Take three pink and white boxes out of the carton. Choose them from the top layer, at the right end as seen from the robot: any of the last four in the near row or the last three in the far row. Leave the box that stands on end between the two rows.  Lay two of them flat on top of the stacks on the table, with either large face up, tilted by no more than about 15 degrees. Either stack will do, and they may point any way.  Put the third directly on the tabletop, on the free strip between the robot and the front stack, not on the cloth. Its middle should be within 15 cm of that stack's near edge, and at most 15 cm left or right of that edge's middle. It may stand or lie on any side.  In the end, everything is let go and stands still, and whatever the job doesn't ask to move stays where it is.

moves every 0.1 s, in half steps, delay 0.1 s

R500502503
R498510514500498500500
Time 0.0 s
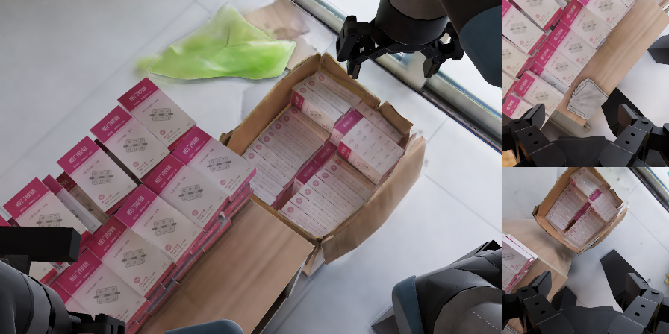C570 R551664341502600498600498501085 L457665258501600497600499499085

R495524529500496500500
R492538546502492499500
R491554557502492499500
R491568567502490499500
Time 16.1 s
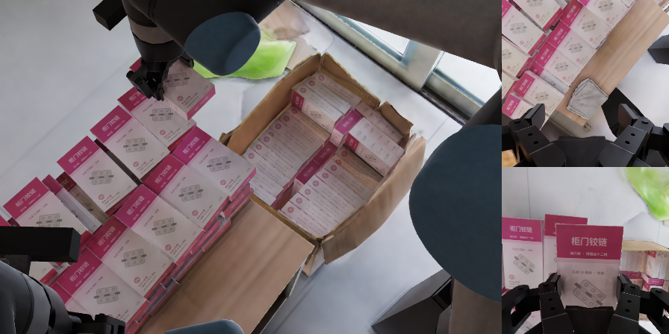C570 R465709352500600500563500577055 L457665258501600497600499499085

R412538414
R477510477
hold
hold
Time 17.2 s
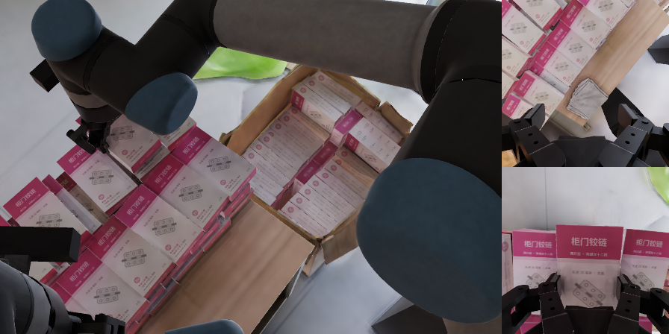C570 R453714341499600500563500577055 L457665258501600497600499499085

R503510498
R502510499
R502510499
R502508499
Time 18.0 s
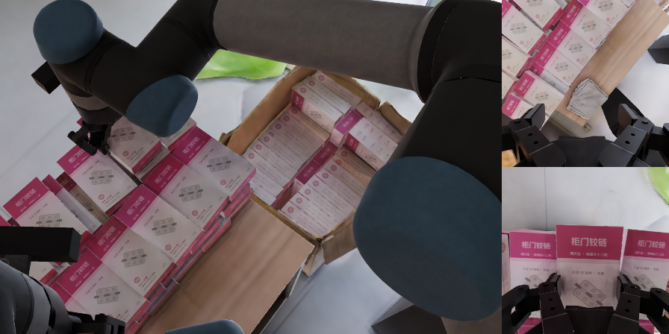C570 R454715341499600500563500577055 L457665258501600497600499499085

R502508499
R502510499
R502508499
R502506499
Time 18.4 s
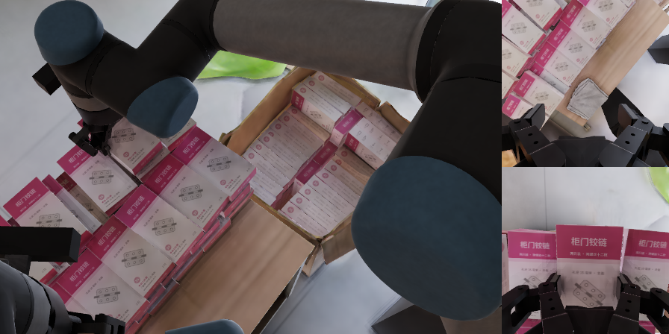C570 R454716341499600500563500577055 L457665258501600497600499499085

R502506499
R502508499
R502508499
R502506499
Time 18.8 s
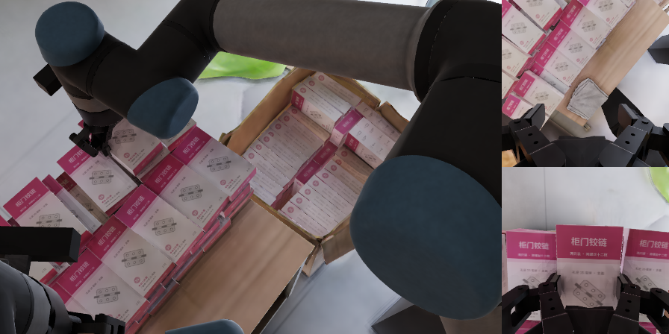C570 R454717341500600500563500577055 L457665258501600497600499499085

R502506499
R502506499
R500500500
hold
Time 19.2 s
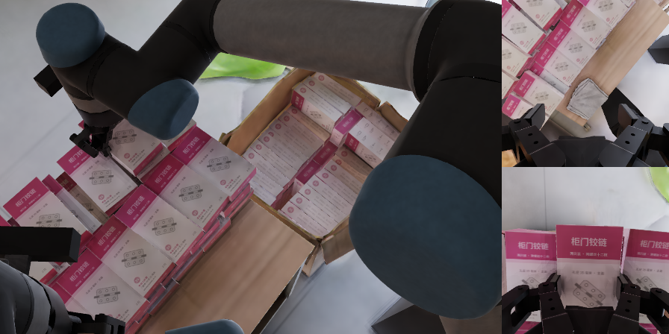C570 R454717341499600500563500577055 L457665258501600497600499499085

hold
hold
hold
R500500500500500500531
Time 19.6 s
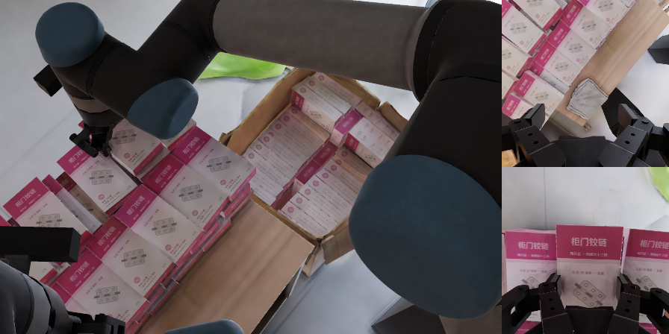C570 R454717341500600500563500577055 L457665258501600497600499499085

R500500500500500500531
R500500500500500500531
R500498500500500500522
R500482500500500500510
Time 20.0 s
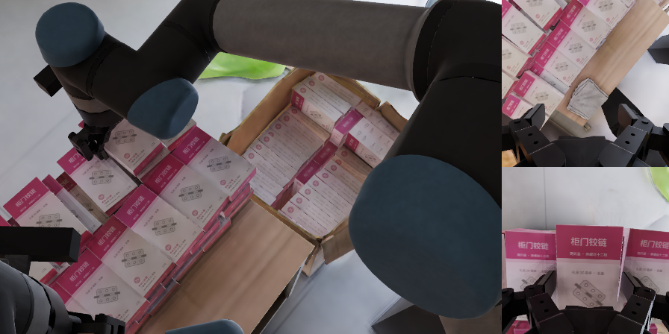C570 R454717341500600500563500577085 L457665258501600497600499499085

R500466500
R506440505
R514424509
R543416523503502500500
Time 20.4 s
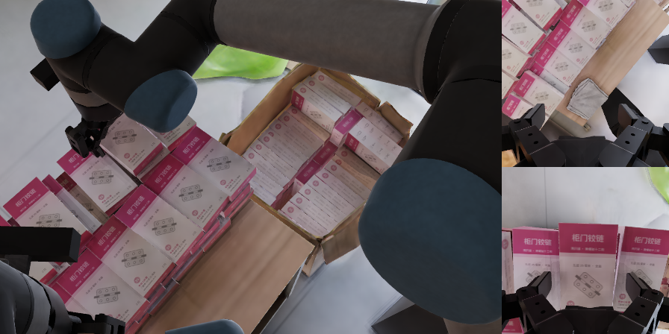C570 R455709341500600499563500577085 L457665258501600497600499499085

R565418533503504500500
R583424540504506499500
R584428542504506499500
R587430542505506496500
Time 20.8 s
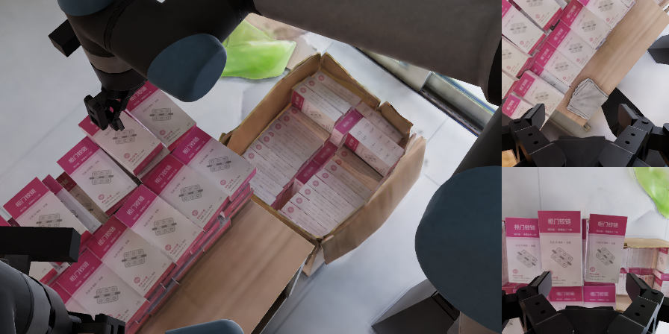C570 R468696348501600501566498575085 L457665258501600497600499499085

R588430544505506496500
R583436537503506498500
R577442535503506498500
R547464519
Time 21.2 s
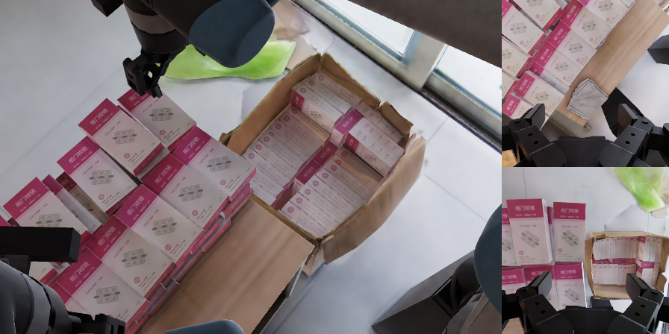C570 R483684355503600503568495573085 L457665258501600497600499499085

R522484509
R503496500
R503496500
R502496499
R500496500
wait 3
R501504504
R502520516
R504546532
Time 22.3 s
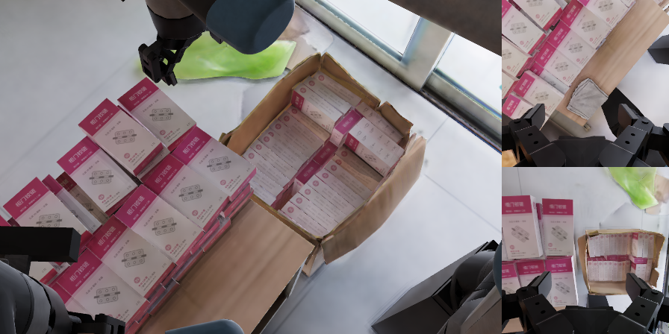C570 R486683357504600504569495572085 L457665258501600497600499499085

R508574547503500500500
R515600559
R523620570
R534640577500500497500
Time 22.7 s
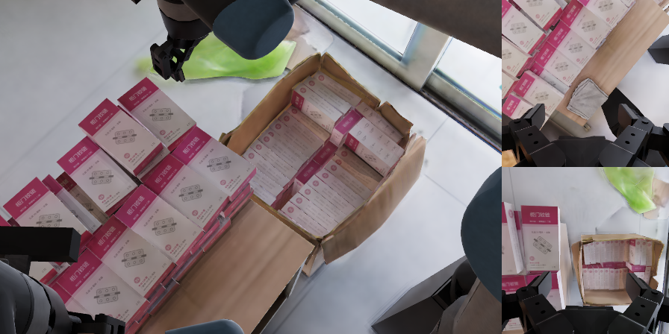C570 R487696366503600506569494572085 L457665258501600497600499499085

R546654578503500498500
R561666574
R573674567503500498500
R586678558502500496500
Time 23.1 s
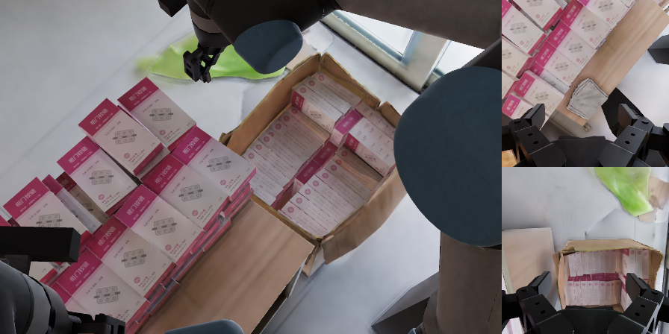C570 R498727382504600508569491572085 L457665258501600497600499499085

R599678545504500495500
R611674531
R619666515504500495500
R623656497
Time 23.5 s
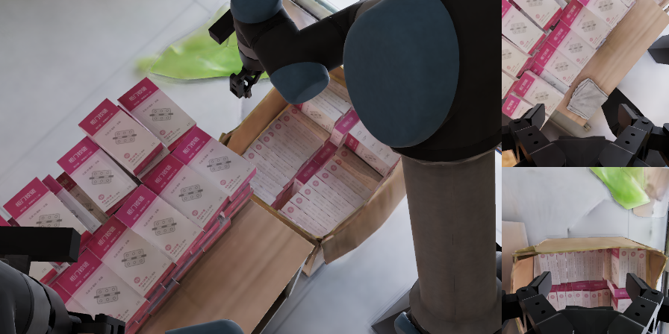C570 R517759389506599511569488572085 L457665258501600497600499499085

R624642481504500495500
R623628470502500496500
R617612459502500493500
R610596450
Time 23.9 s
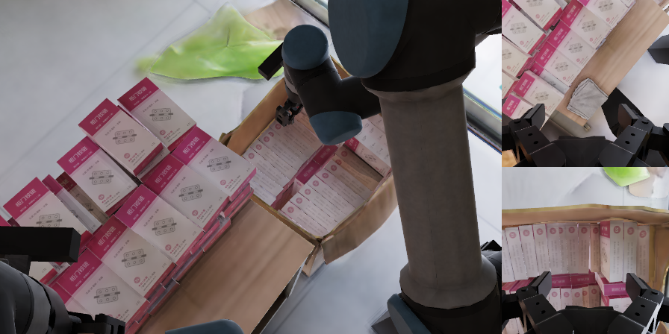C570 R539782385509599514568484571085 L457665258501600497600499499085

R602580443501500494500
R594564442
R581550441501500494500
R569540445
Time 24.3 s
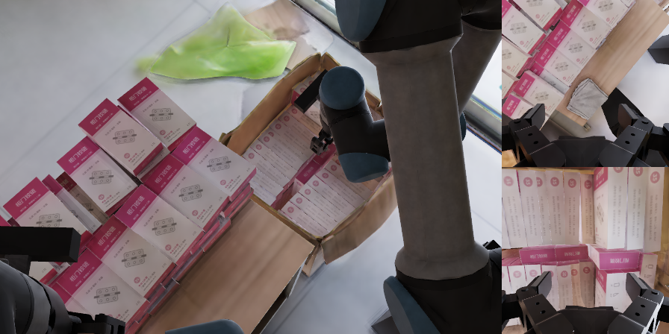C570 R557794375512598515568481571085 L457665258501600497600499499085

R557530449499502496500
R546522458
R532514466500500497500
R519510478
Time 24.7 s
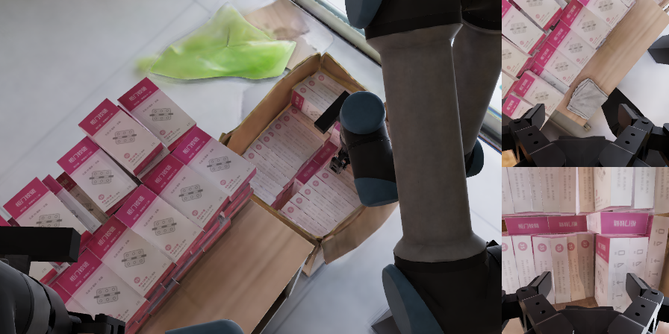C570 R565798368514598515568479571085 L457665258501600497600499499085

R509506488
R504504495
R501504494
R501504494
R501502494
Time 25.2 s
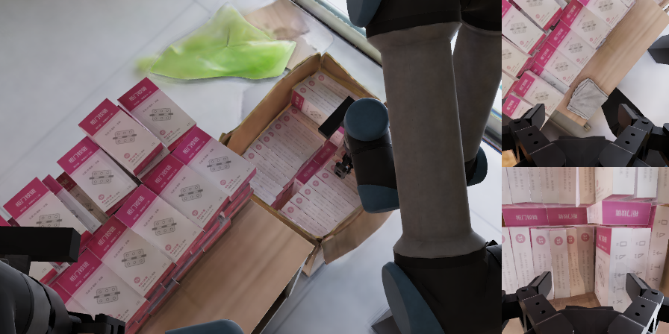C570 R566799367514598516567479571085 L457665258501600497600499499085

hold
hold
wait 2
R500512500499502498500
R500522500497504500500
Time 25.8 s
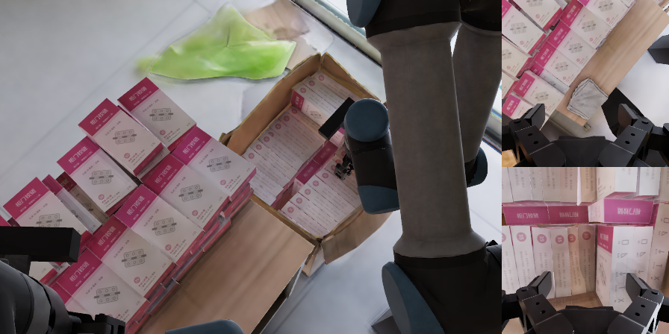C570 R566799366514598515567479571085 L457665258501600497600499499085

R500528500
R500526500
R500524500
R497522500
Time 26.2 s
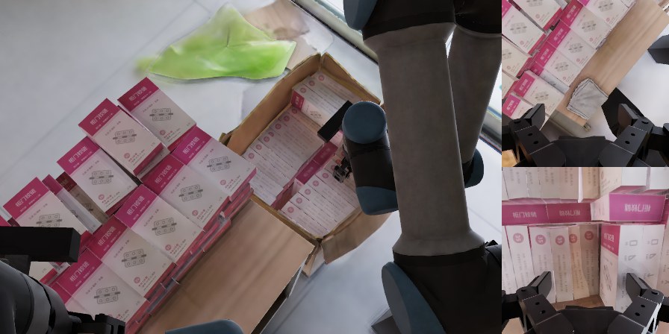C570 R566804366515598514568480570085 L457665258501600497600499499085

R492514496
R487506490
R485502486
R484500485
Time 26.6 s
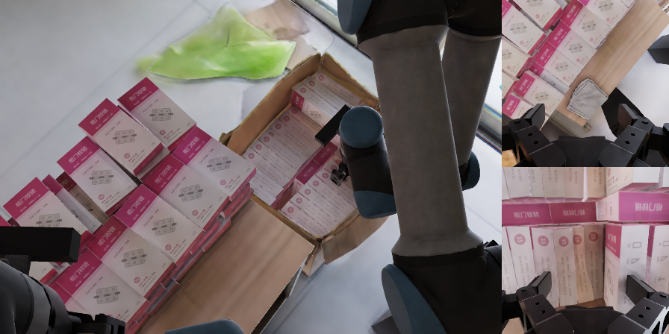C570 R565806364515598514569480570085 L457665258501600497600499499085

R490502490
R490500490
R490500490
R489498488
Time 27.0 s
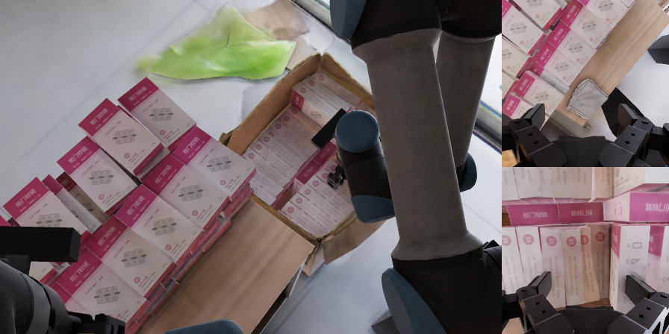C570 R563806363515598514569480570085 L457665258501600497600499499085

R490498490
R490496490
R488496491
R494496495
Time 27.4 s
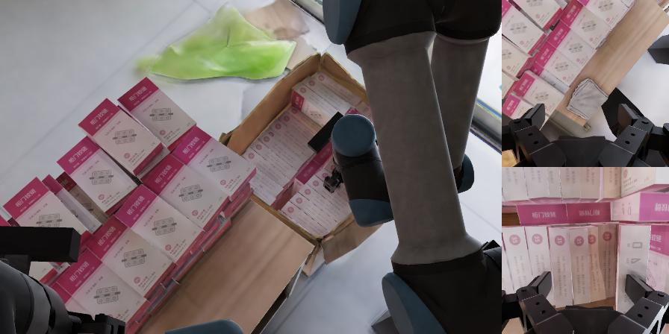C570 R561805361515598514569480570085 L457665258501600497600499499085

R492492493
R490486493
R490476493
R493472498
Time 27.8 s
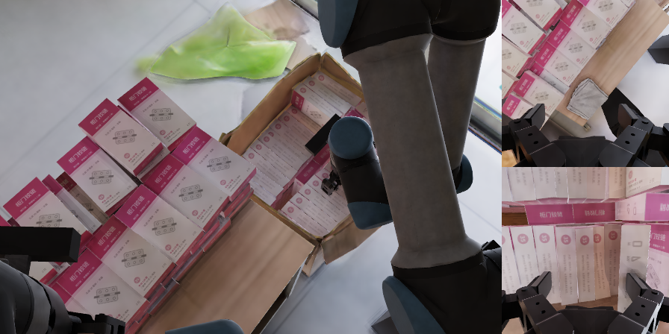C570 R560804359515598514569480570085 L457665258501600497600499499085

R497478500
R498490501
R498496501
R500496503
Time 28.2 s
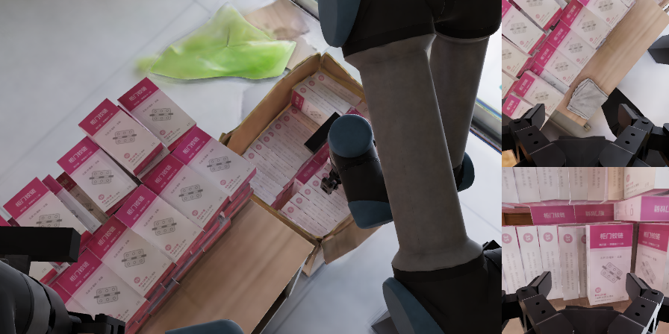C570 R560801359515598514569480570085 L457665258501600497600499499085

R500496503
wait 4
R506506508502498499500
R514512515503496500500
R520516520503494500500
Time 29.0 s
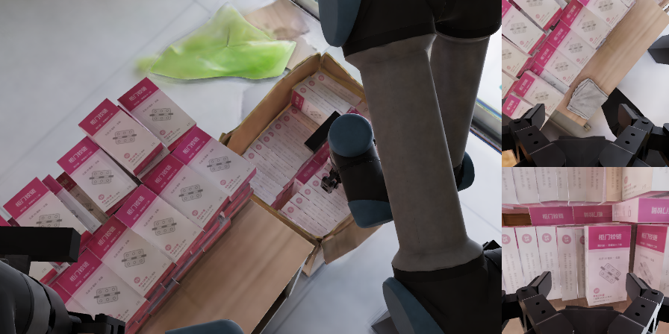C570 R560802360515598515568479571085 L457665258501600497600499499085

R516514515
R514516515502498499500
R514520515
R514520515503500498500
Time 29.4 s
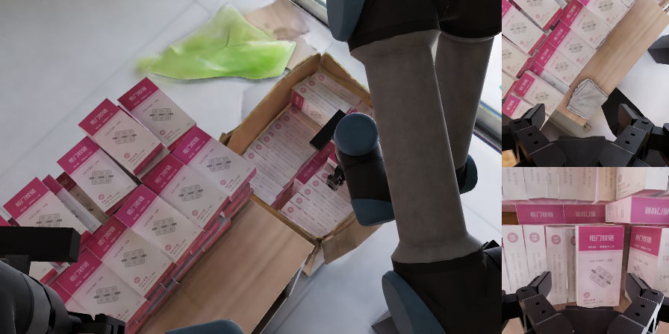C570 R563804363515598516566478572085 L457665258501600497600499499085

R512520513
R511518512
R511518512
R507518510
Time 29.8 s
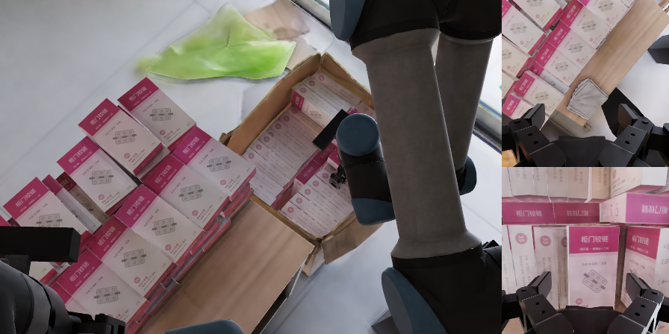C570 R565807365516597517566477572085 L457665258501600497600499499085

R506520508
R505520506
R505514504
R502512503
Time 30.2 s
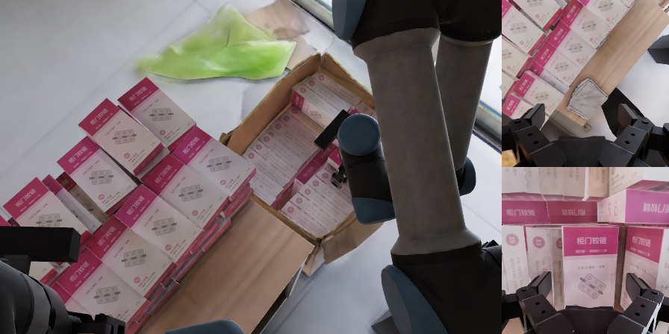C570 R566810366516597517566477572085 L457665258501600497600499499085

R502512503
R502516503
R502514503
R500512500497500502500
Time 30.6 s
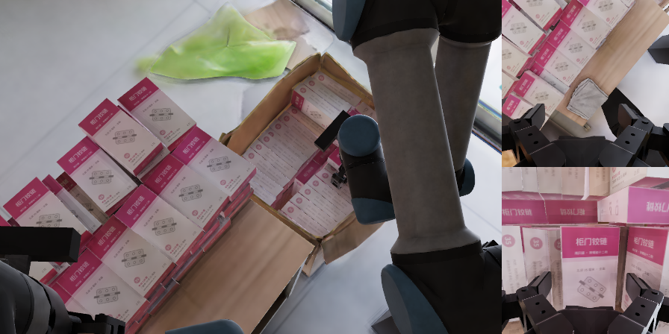C570 R566812366516597517566477572085 L457665258501600497600499499085

R500512500
R499512498495500504500
R500510500
R500506500
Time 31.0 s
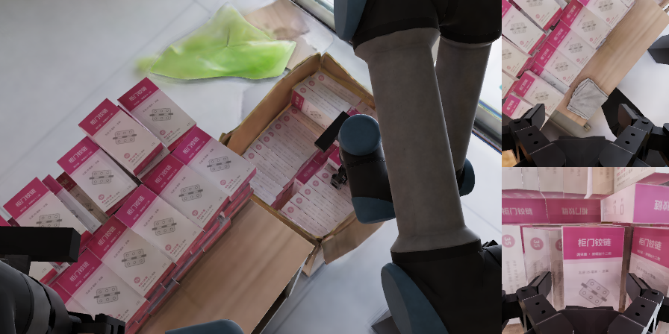C570 R566813366514598515566479572085 L457665258501600497600499499085

R498506501496500505495
R497506500493500508495
R497506500492500509500
R497504500492500509500
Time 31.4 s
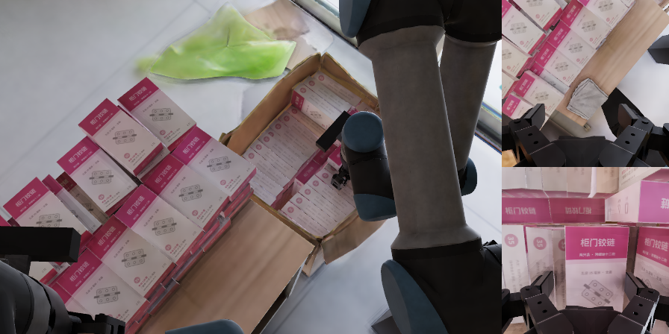C570 R565814365511599511567485573080 L457665258501600497600499499085

R497502500493500508500
R497502500492500509494
R496502498490500507494
R498502497490500510495
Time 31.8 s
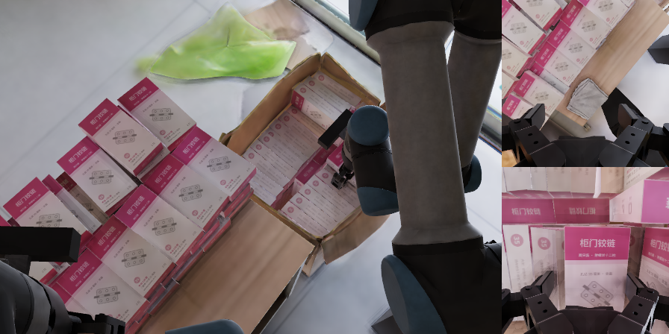C570 R565814364505600506567492574074 L457665258501600497600499499085

R496500498492500509500
R497500500492500509500
R497500500494500505460
R500502503497502502460
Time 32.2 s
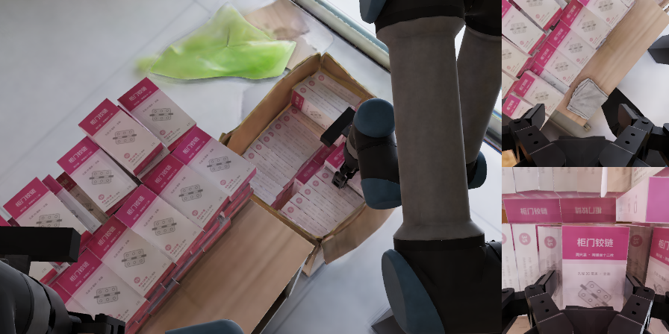C570 R564814363501600501567499574073 L457665258501600497600499499085

R501502504501502502460
R501500504501500502460
R500502503501500502460
R501502502500500500460
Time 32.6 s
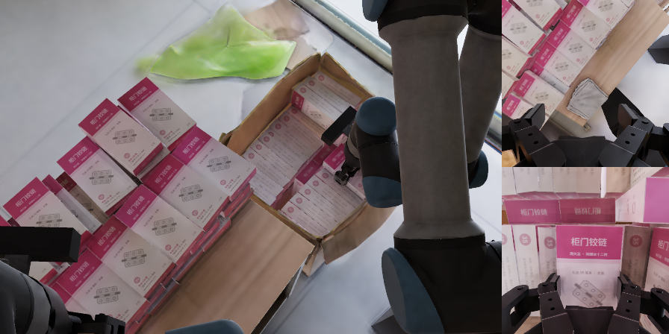C570 R564814364500600500567500574055 L457665258501600497600499499085

R501502502500500500460
R500502500500500500460
hold
hold
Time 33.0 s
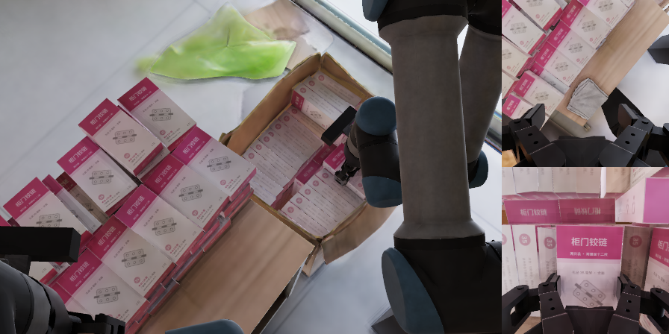C570 R564814364500600501568500574055 L457665258501600497600499499085

hold
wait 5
R500476500
R500452500
R501418502
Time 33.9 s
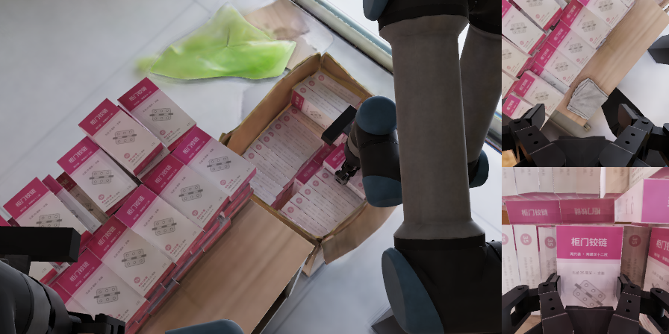C570 R564810364500600500568500574055 L457665258501600497600499499085

R501404502
R500384503
R500376503
R496368501
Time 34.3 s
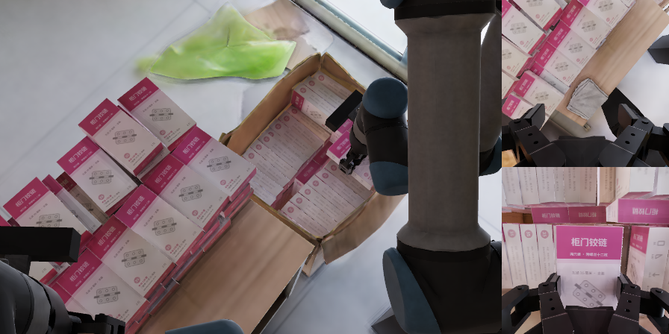C570 R564791364500600500568500574055 L457665258501600497600499499085

R492368499
R478372494500496500490
R467376493
R446384485
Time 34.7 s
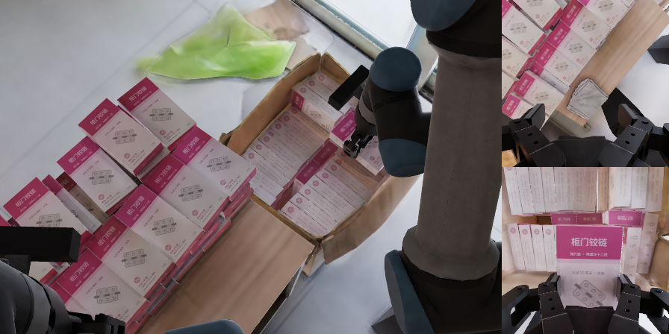C570 R561767363500600500566500575055 L457665258501600497600499499085

R434390482500496500490
R422398479
R419400479501494502490
R416402478
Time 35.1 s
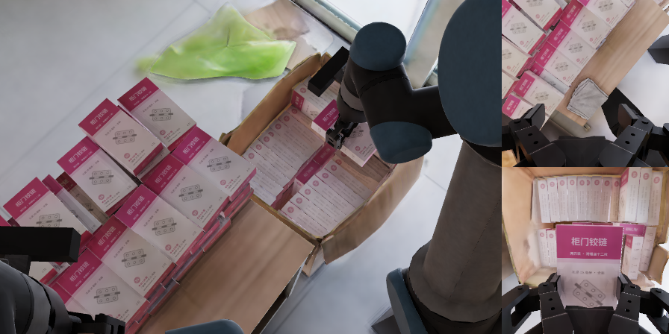C570 R550750359500600499565500576055 L457665258501600497600499499085

R414402480503494500490
R414402480
R414402480500494500490
R414400480
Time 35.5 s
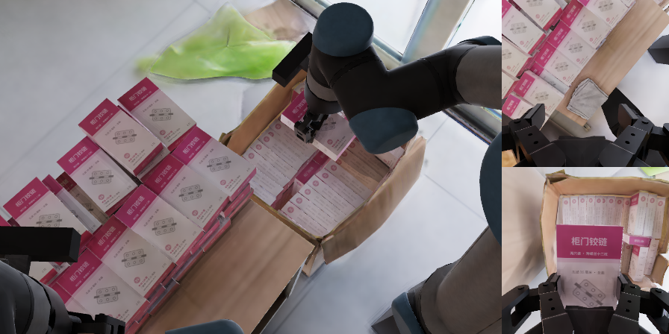C570 R533730354500600500563500578055 L457665258501600497600499499085

R414400480500494500490
R413402478
R413402478
R420408480501498502490
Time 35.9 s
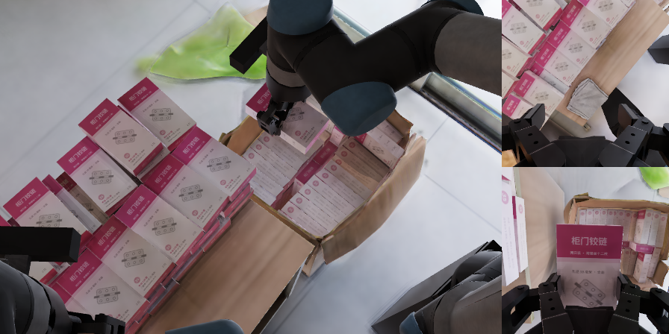C570 R517713350501600499561500579054 L457665258501600497600499499085

R426414481
R454448489
R479476496
R498498501
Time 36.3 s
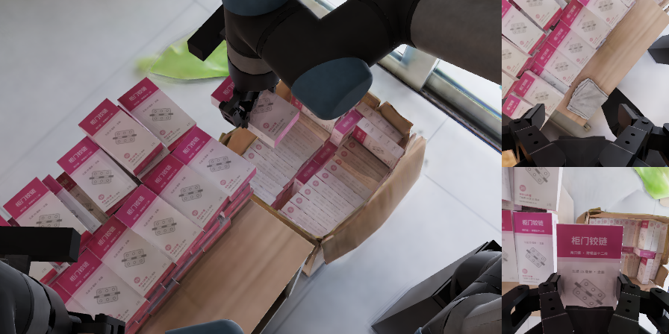C570 R508702348500600500560500580054 L457665258501600497600499499085

R497498502
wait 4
R480506487
R435524447500498500490
R382548391
R356564346
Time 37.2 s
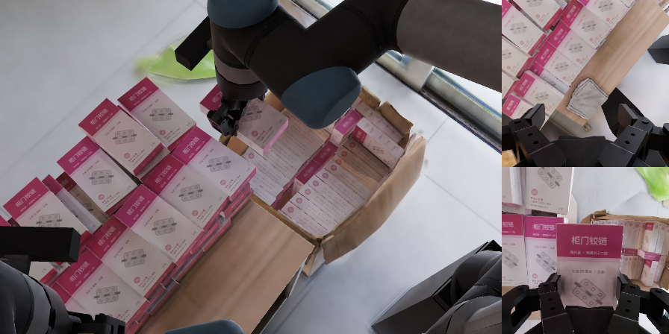C570 R497706339500600500560500580054 L457665258501600497600499499085

R370566338500498500490
R414548377
R461524439
R491506484
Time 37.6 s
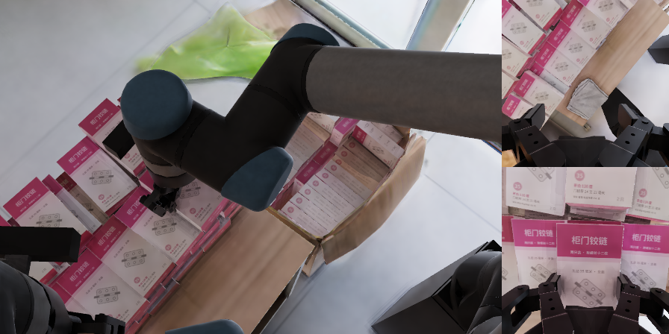C570 R480715316500600500559500581054 L457665258501600497600499499085

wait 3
R500502500
R500504500
R500506500
R500508500
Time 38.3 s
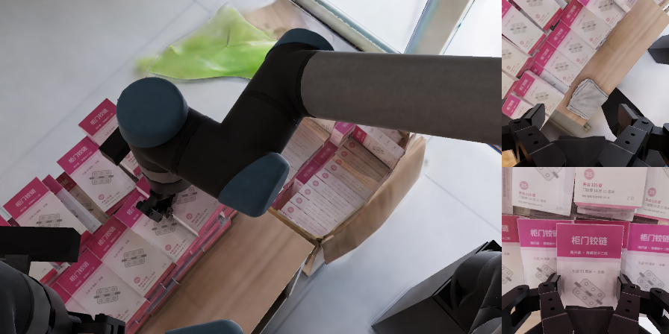C570 R479715316500600500559500581054 L457665258501600497600499499085

R502508499
R503506498
R503506498
R503506498
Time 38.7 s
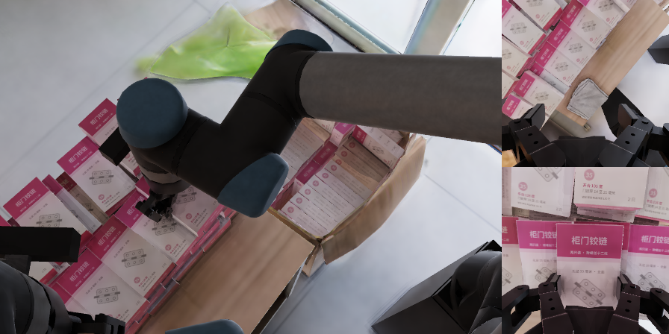C570 R479716316500600500559500581054 L457665258501600497600499499085

R503508498
R502506499
R502506499
R502504499
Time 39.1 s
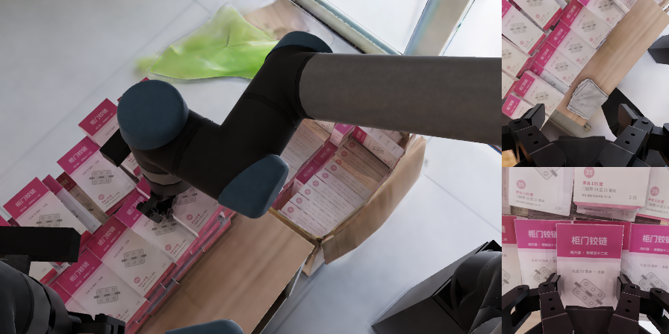C570 R479717316500600500559500581054 L457665258501600497600499499085

R500500500
hold
hold
hold
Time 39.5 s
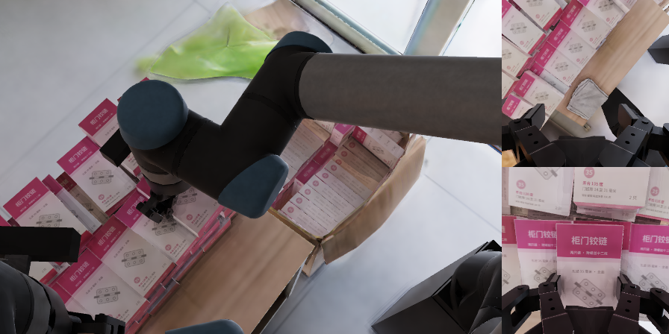C570 R479717316500600500559500581054 L457665258501600497600499499085

hold
R500500500500500500531
R500500500500500500531
R500500500500500500531
R500498500500500500522
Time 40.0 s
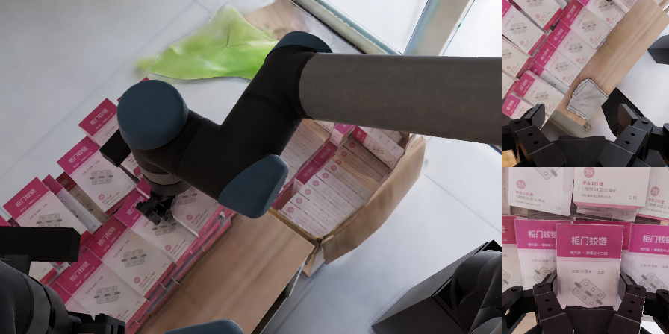C570 R479717316500600500559500581075 L457665258501600497600499499085

R500482500500500500510
R500466500
R506442505
R512428513
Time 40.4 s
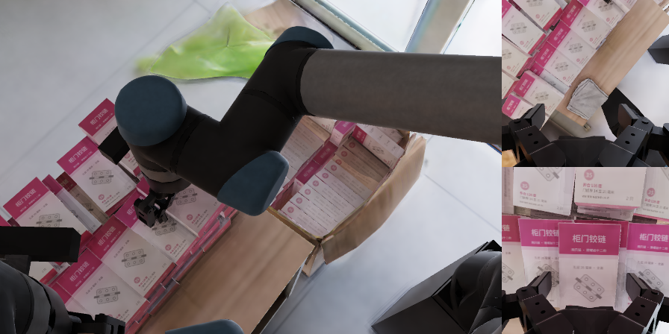C570 R480712316501600500559500581085 L457665258501600497600499499085

R535420533503504500500
R552422549503508500500
R569426561504512499500
R571432561503512498500
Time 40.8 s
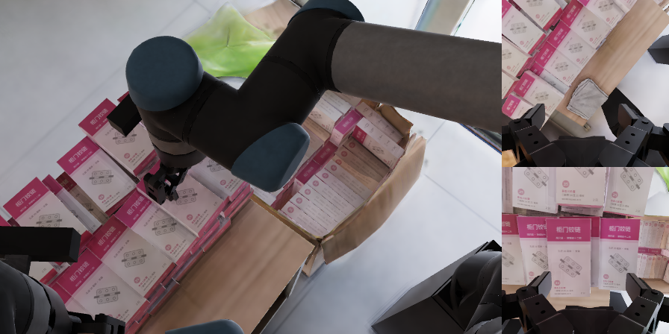C570 R488698323501600501562499578085 L457665258501600497600499499085

R575434563505512496500
R575436563503512498500
R569438561504512499500
R562442556504510499500
